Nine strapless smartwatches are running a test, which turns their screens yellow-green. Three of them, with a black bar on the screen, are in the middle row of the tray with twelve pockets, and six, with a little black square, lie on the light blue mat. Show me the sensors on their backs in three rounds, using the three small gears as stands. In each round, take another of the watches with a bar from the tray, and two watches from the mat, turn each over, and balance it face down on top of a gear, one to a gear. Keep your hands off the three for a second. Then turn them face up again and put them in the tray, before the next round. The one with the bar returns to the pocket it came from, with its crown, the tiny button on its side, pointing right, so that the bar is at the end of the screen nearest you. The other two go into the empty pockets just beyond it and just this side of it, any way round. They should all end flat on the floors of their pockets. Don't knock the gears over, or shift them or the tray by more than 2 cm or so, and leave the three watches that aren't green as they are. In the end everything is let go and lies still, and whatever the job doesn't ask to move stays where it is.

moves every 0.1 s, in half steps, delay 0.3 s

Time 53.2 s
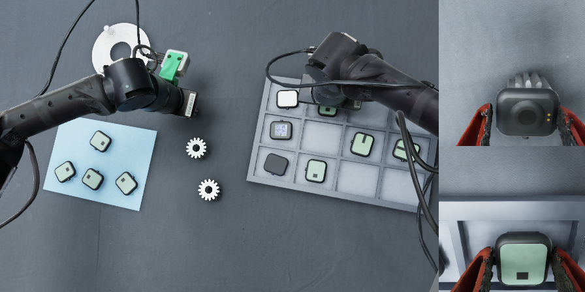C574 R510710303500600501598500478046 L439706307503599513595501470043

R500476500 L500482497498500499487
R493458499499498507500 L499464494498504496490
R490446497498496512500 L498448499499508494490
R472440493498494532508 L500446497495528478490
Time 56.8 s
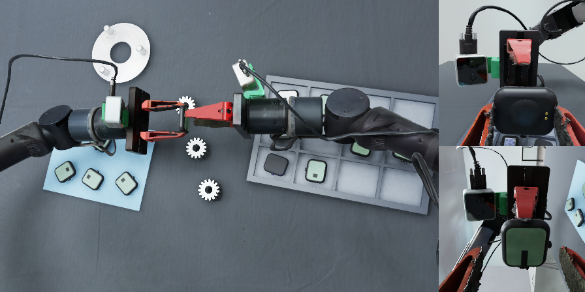C574 R453666290400500505500600500053 L452667291599487496496499400043

R499500502500500500470
R500500503500500500483
R500502503500500500488
R500502503500500500488 L500498500500500500517
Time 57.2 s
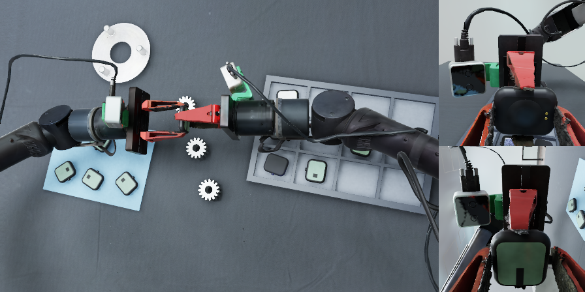C574 R450666290400500505500600499037 L452667291599487496496499400043

R502500501500500500488 L500498500500500500517
R512500502 L490500500500500500512
R521500499 L480502502
R537502499499500494490 L463506504493500505500
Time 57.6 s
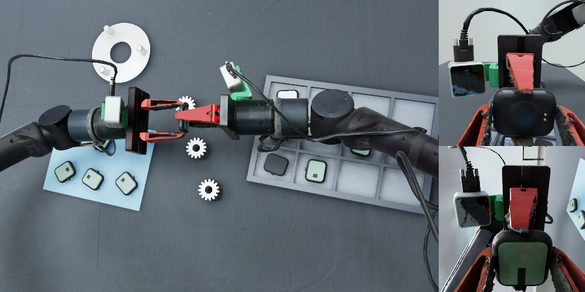C574 R450666290400500505500600499037 L452667291599487496496499400057

R552506498496500489490 L454508507488500508500
R567514497494496469490 L447516506470500525495
R569518497489492453490 L445522505450502540495
R580518503493492441490 L438522510443494549500
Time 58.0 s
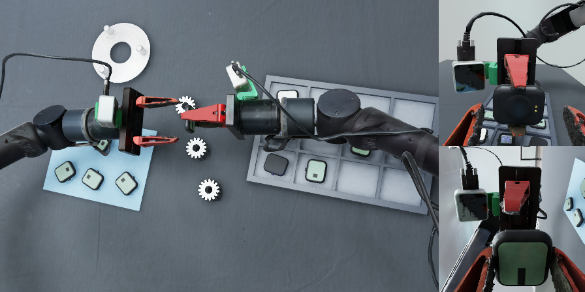C574 R455668290400504505503600497037 L447667291599488495494494400058

R584520501494492434490 L433522513438488555500
R587522500495494432490 L432520512438482555500
R585522499498494432490 L432520515441478555500
R584524498501496432490 L434518512442470553500
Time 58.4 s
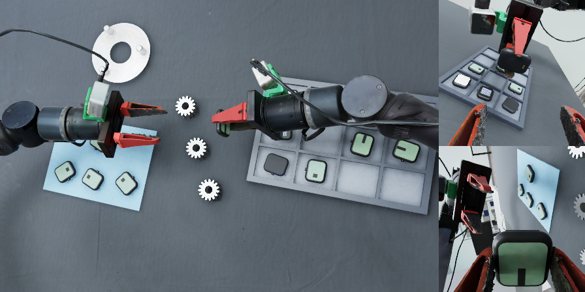C574 R469675289410543497543589487037 L438673289598518493504448415054

R581522498501498432490 L437518511443466555500
R579522497503502433490 L437518508448460553500
R578524498505504433490 L437518511452456554500
R565522496506504438490 L440518508456452552500
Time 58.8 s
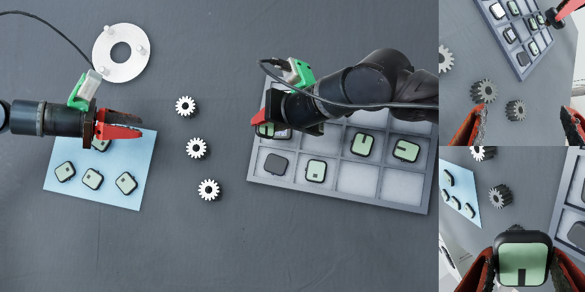C574 R486682288442581494581557484037 L425679291585553494545424453054

R557520497507506444490 L441516509459446552500
R539522496505504458490 L444518506466442552500
R528528497502502468490 L445518507469440552500
R515530494501502480490 L451518504476438550500
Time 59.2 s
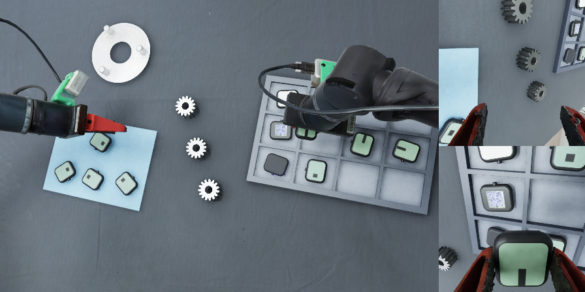C574 R503688288483599498596516479037 L412684291560580496580440505054

R505528494500500490490 L454518507481436549500
R503516497 L459518503488440544500
R501508498 L463518504493444541500
L475524503498460532500
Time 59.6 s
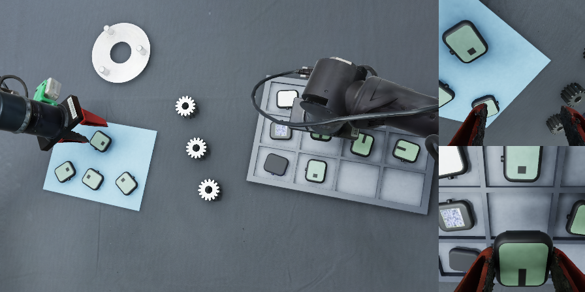C574 R507693287498600500598502478037 L399689292527596498580479556054

L486530502500470523500
L494534498498482512500
L497532497498492506500
L500522500
